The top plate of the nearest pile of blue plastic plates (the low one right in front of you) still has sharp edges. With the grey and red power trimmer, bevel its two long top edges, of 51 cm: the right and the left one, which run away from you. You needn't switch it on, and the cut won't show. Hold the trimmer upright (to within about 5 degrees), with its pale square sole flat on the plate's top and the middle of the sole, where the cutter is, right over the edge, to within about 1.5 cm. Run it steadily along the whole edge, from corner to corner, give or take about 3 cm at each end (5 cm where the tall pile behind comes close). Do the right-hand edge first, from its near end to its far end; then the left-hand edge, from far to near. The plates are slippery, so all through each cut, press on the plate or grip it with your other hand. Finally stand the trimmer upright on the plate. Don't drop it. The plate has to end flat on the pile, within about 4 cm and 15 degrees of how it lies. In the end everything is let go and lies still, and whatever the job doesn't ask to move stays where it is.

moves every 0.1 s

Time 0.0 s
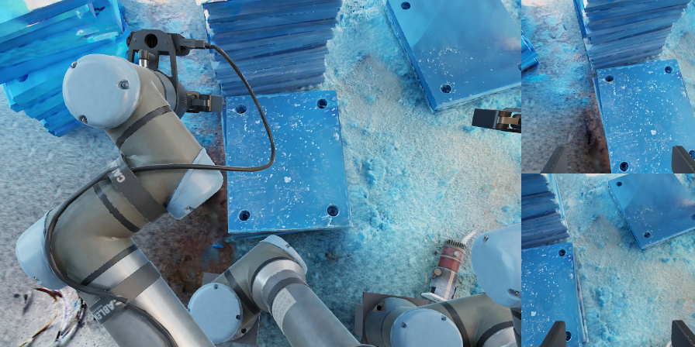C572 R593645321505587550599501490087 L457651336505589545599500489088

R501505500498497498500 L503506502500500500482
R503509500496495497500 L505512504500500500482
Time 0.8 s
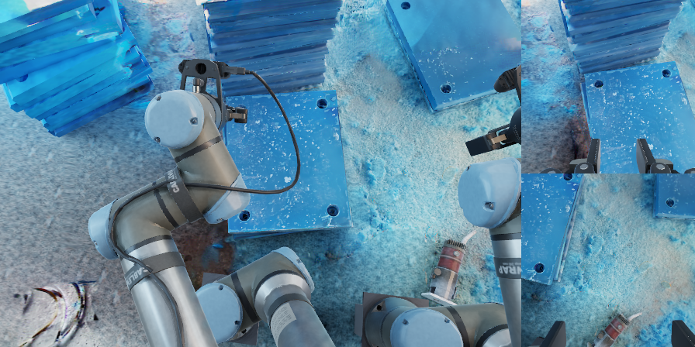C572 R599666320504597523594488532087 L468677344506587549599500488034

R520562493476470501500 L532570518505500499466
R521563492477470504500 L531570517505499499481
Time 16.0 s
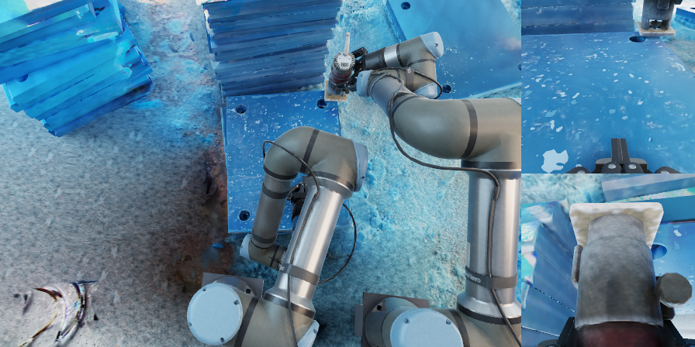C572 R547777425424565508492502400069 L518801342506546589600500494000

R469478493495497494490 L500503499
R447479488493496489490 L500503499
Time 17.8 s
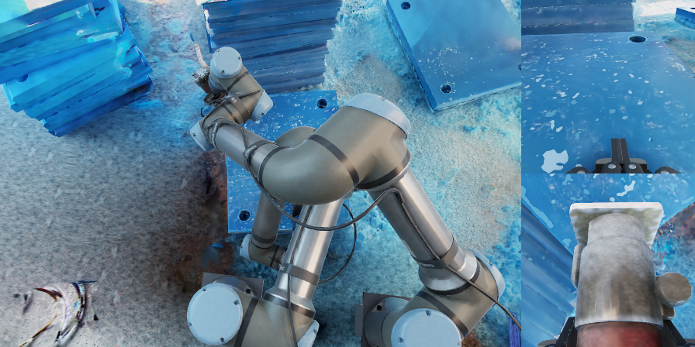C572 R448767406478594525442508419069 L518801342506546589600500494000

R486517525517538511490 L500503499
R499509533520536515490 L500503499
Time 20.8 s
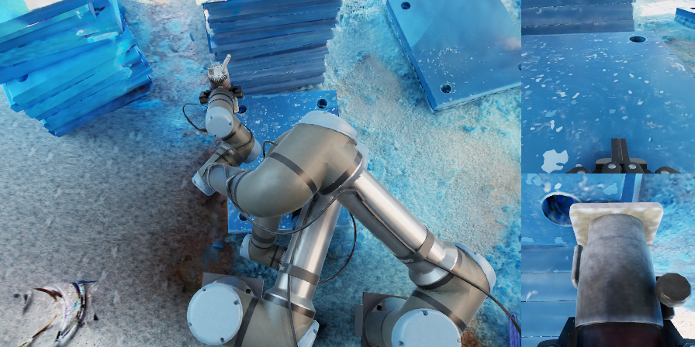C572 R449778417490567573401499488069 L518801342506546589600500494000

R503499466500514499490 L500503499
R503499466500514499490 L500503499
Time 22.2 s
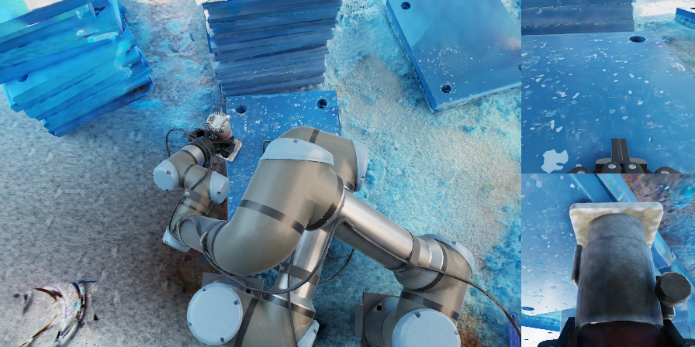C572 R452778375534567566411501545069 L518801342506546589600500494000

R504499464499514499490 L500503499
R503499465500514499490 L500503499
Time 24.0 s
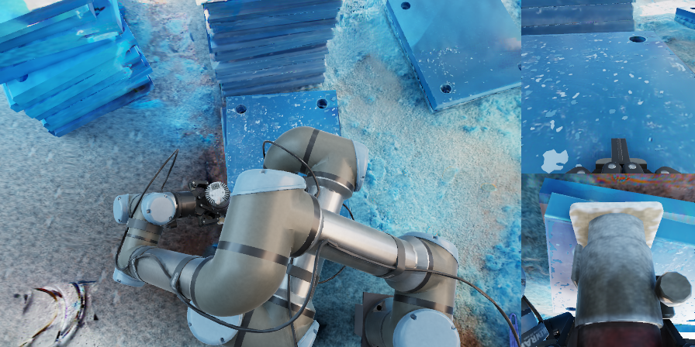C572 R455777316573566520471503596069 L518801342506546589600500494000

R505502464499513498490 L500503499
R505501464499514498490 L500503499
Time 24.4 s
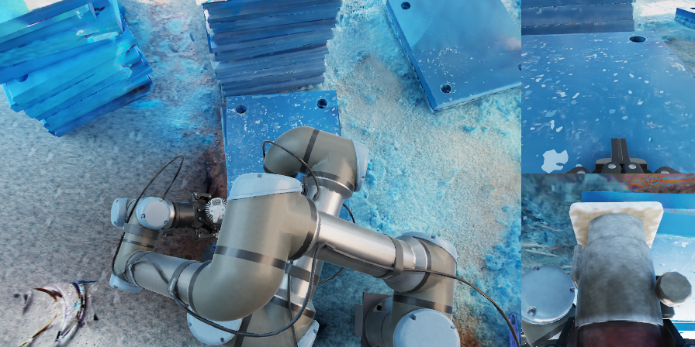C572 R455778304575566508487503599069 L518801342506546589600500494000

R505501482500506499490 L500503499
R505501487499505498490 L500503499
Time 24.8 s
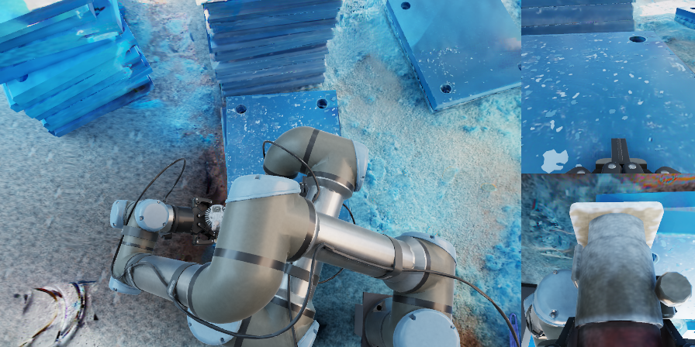C572 R456778300576565504492504600069 L518801342506546589600500494000

R505500499 L500503499
R505500499 L500503499
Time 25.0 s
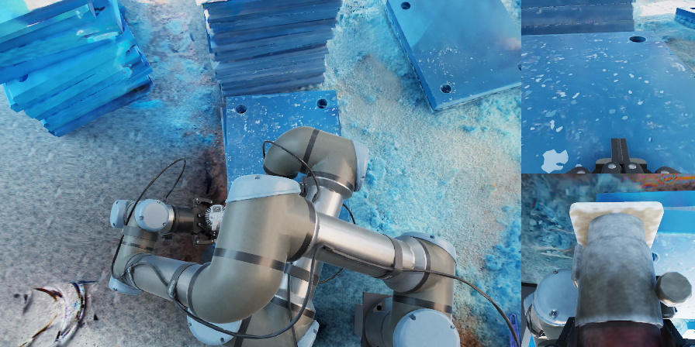C572 R456778300576565504492504600069 L518801342506546589600500494000

R504500500 L500503499
L500503499
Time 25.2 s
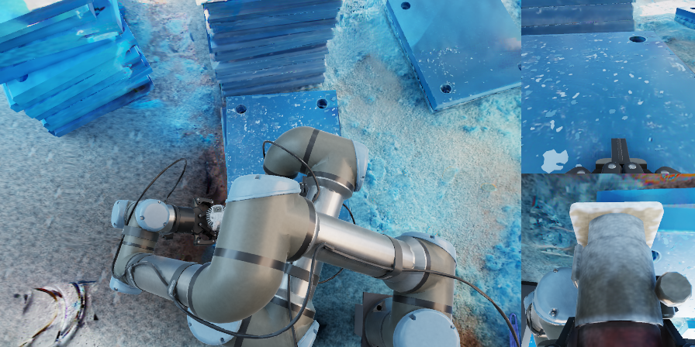C572 R457778300576564503492504600069 L518801342506546589600500494000

L500503499
L500503499
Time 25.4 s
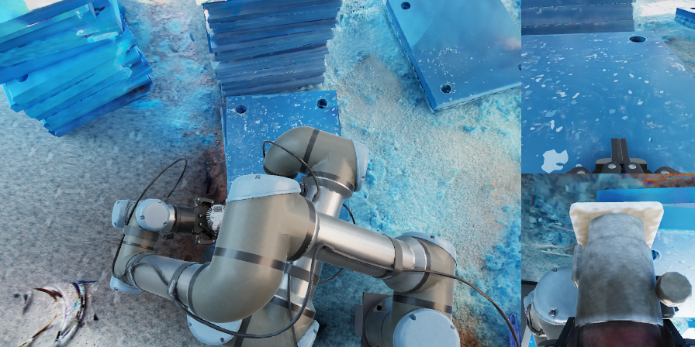C572 R457778300577564503492504600069 L518801342506546589600500494000

L500503499
L500503499
L500503499
L500503499
L500503499
R501497503500499500490 L500503499
R502495507500498500490 L500503499
R507492522501494501490 L500503499
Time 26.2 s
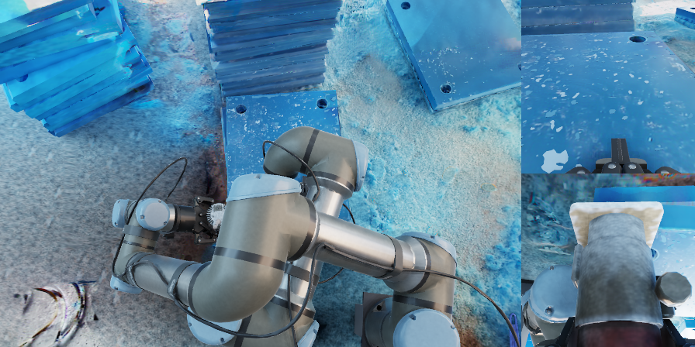C572 R457777301577564505490504599069 L518801342506546589600500494000

R511491534501491501490 L500503499
R515492547502488501490 L500503499
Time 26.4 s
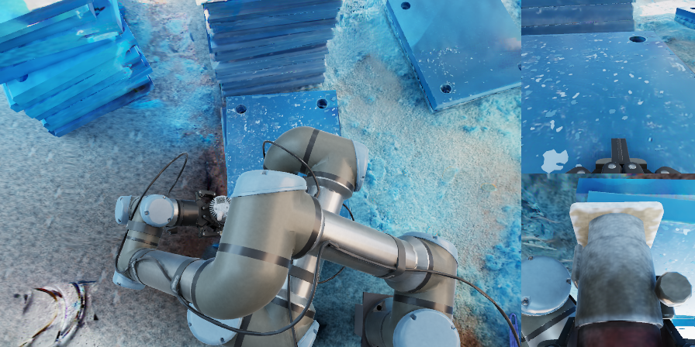C572 R459776306576564509486504599069 L518801342506546589600500494000

R516494550501487501490 L500503499
R517496553502486501490 L500503499
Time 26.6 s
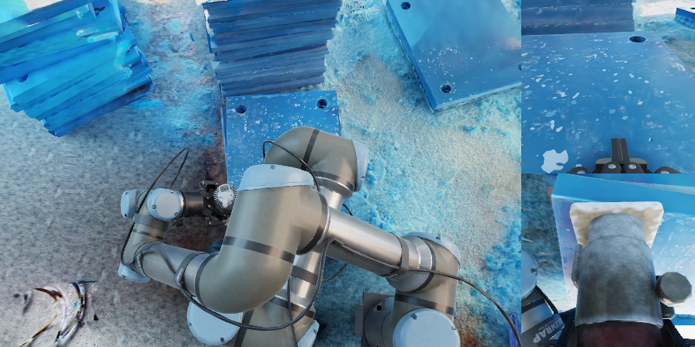C572 R463775317575564517476503597069 L518801342506546589600500494000

R517497553501486501490 L500503499
R516499553502486501490 L500500499
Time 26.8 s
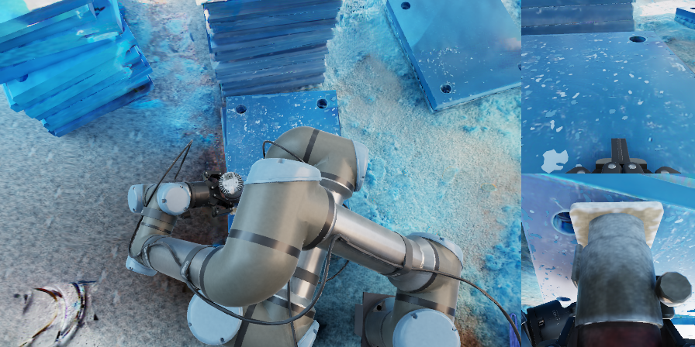C572 R466775327573564524467502595069 L518801342506546589600500494000

R516500553501486501490 L500497499
R515503549502487501490 L500488499
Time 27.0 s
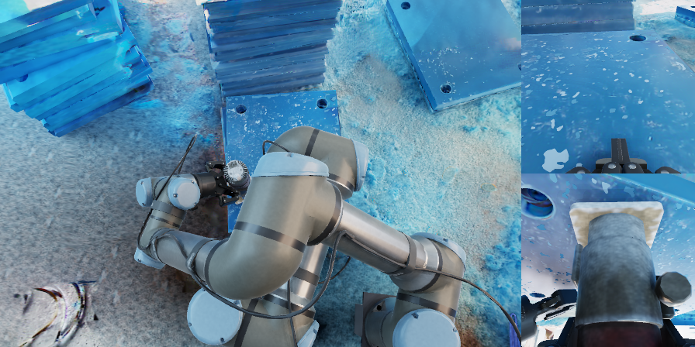C572 R468776334571565529461501592069 L518801342506547588600500494000

R513504545501488501490 L500479500
R509504531501492501490 L500473500
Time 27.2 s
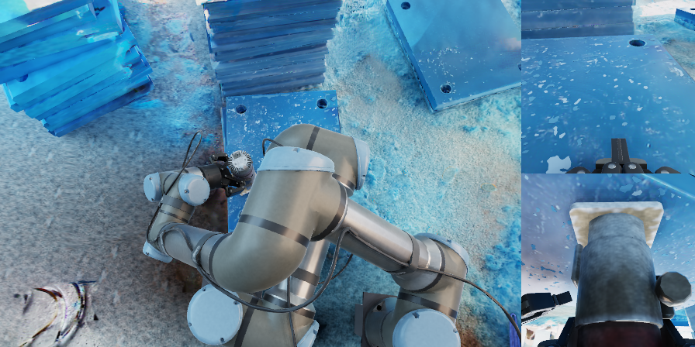C572 R471777344568565536453501588069 L518796342506547588600500494000

R505504520501495501490 L500473501
R502503508 L500479501
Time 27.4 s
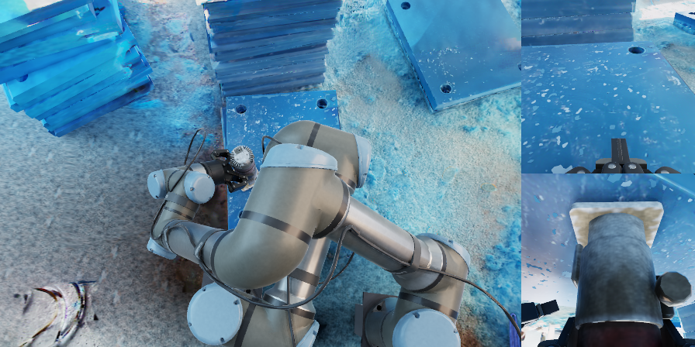C572 R472777347566565538451500587069 L518792342506547588600500494000

R501503505 L500485501
R501501502 L500493500
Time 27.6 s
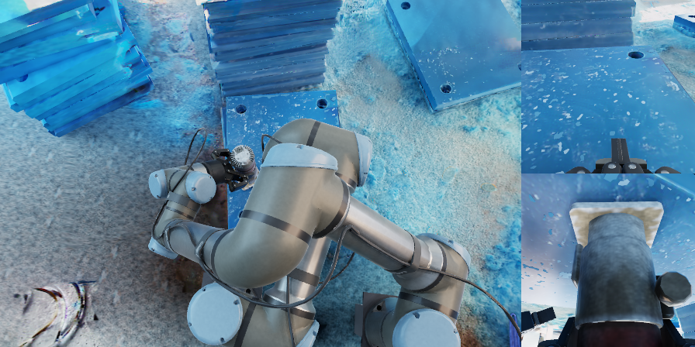C572 R472778347566565538451500587069 L518790342506547588600500494000

L500496500
hold
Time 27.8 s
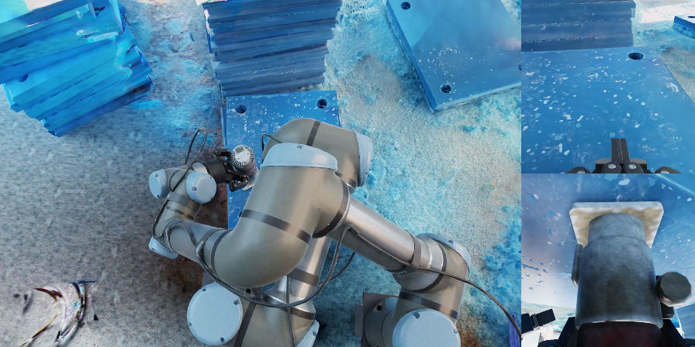C572 R472778347566565538451500587069 L518789342506547588600500494000

hold
R499500501500500500518
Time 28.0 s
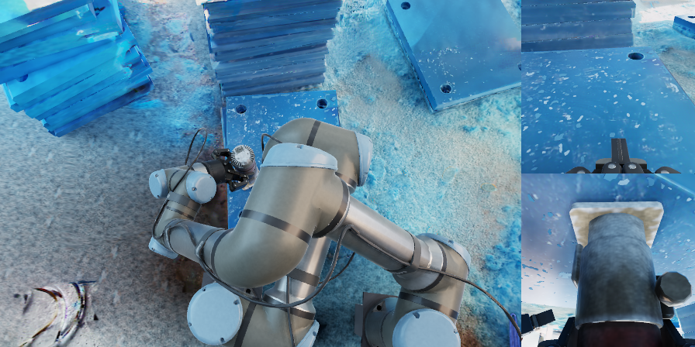C572 R472778347566565538451500587069 L518789342506547588600500494000

R499500501500500500519
R499500500500500500518
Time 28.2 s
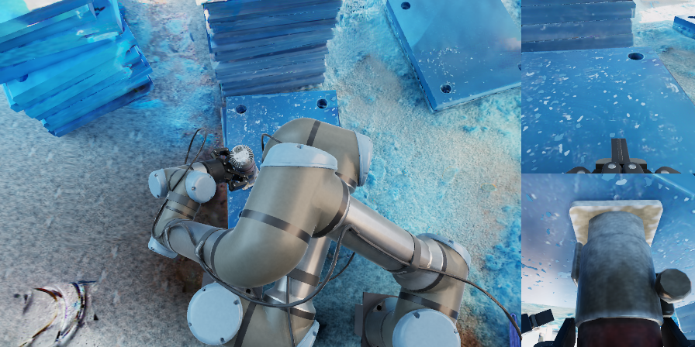C572 R472778348566565538450499587080 L518789342506547588600500494000

R500500499500500500514
R496496496
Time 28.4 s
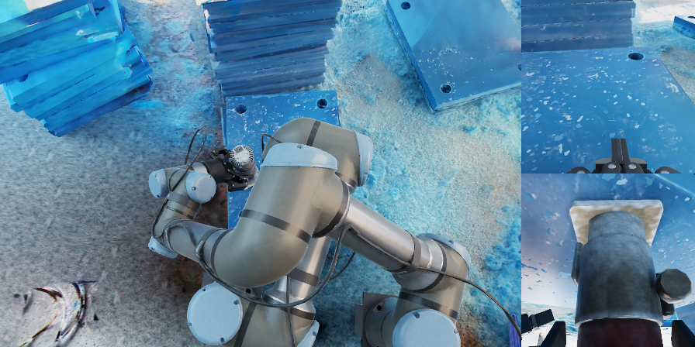C572 R472778347566565538450500587087 L518789342506547588600500494000

R490491494
R477476487
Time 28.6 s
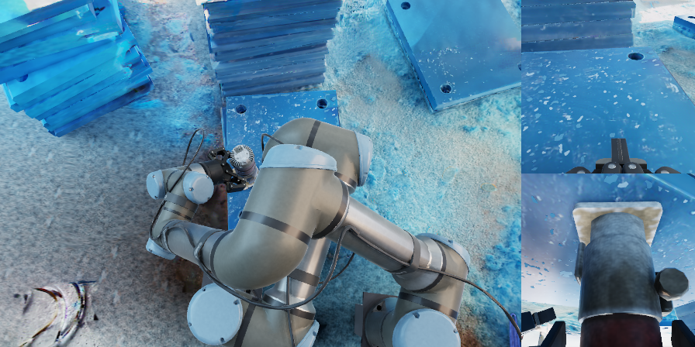C572 R470776346566565538450500587087 L518789342506547588600500494000

R467466482
R461457478
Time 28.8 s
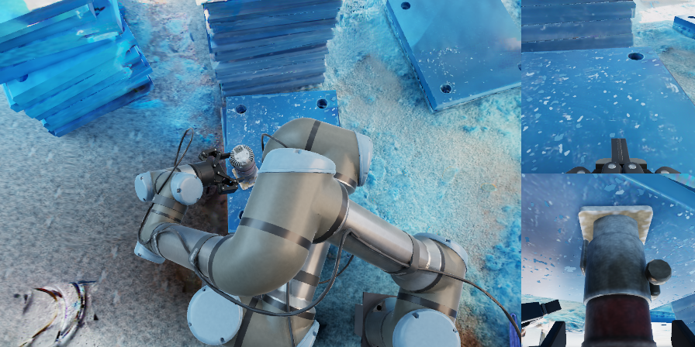C572 R466771344566565538450500587087 L518789342506547588600500494000

R462457478
R472466483
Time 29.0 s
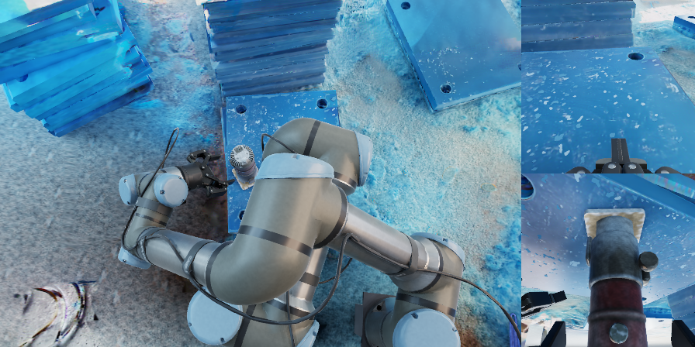C572 R458762339566565538450500587087 L518789342506547588600500494000

R480476488
R492489495
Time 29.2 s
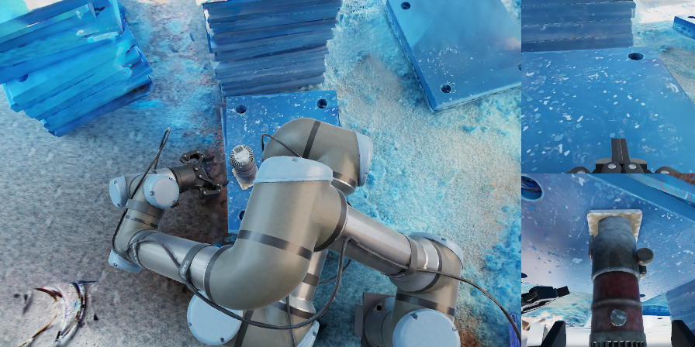C572 R455759337566565538450500587087 L518789342506547588600500494000

R495494498
hold
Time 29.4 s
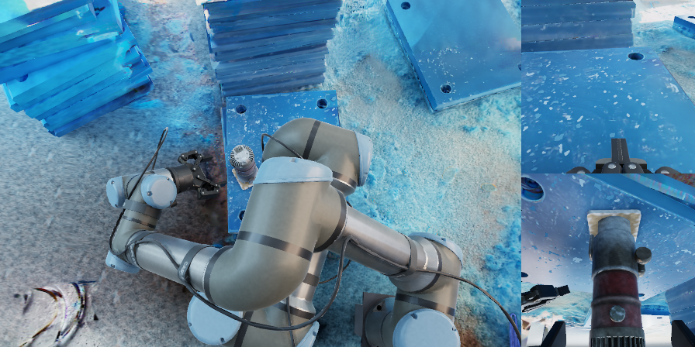C572 R454758337566565538450500587087 L518789342506547588600500494000

hold
hold
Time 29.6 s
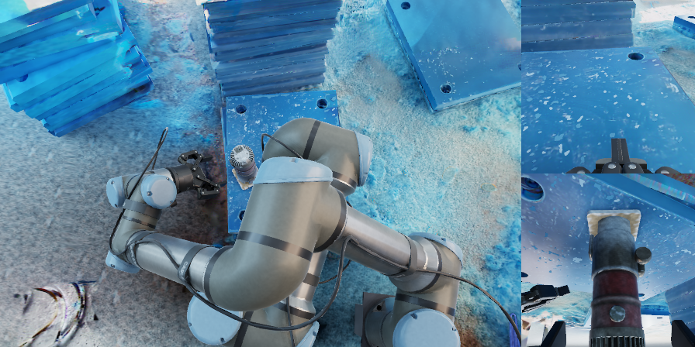C572 R454758337566565538450500587087 L518789342506547588600500494000

hold
hold
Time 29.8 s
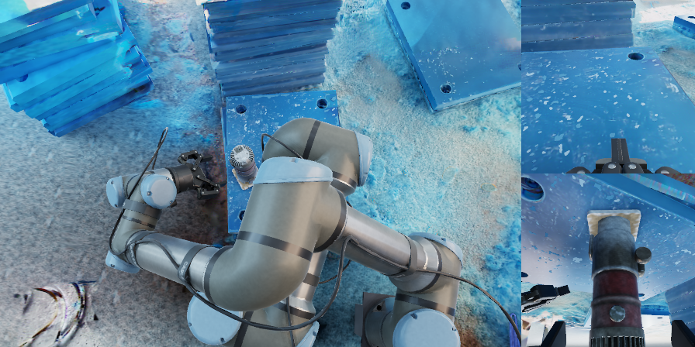C572 R454758337566565538450500587087 L518789342506547588600500494000

hold
hold
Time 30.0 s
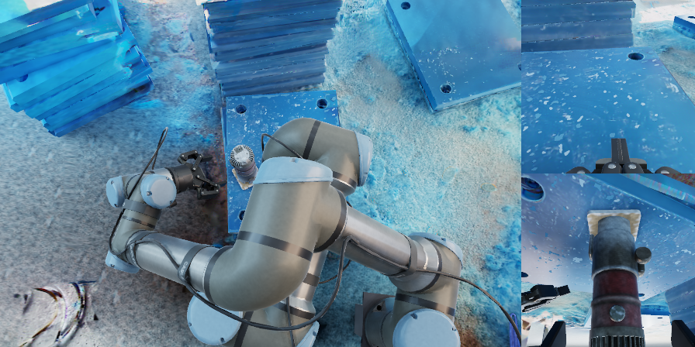C572 R454758337566565538450500587087 L518789342506547588600500494000

hold
hold
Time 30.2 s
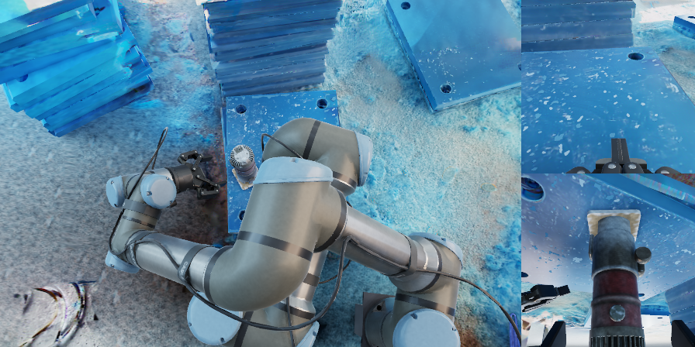C572 R454758337566565538450500587087 L518789342506547588600500494000

hold
hold
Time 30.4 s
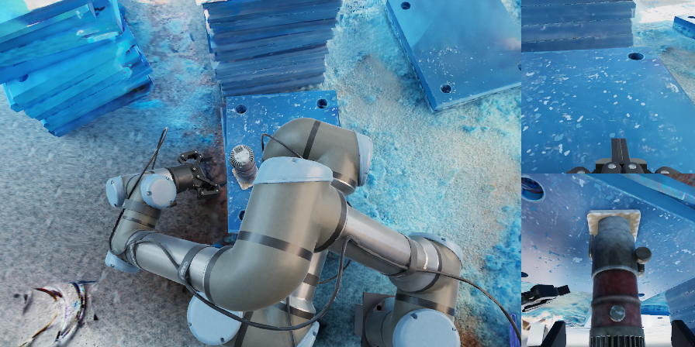C572 R454758337566565538450500587087 L518789342506547588600500494000

done
